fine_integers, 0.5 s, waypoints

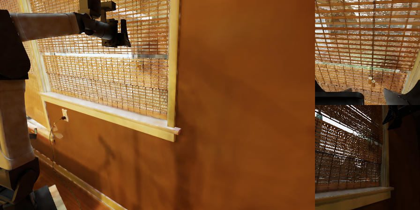R 475 220 417, 92 38 -7, 38 -93 1, 73. Camera 44 -451 398, 66 67 -32, 71 -70 0
47483,22023,41713,-20904,-4213,-19461,7339

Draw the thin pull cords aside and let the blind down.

43915,20532,39262,-22542,-4251,-17923,7363
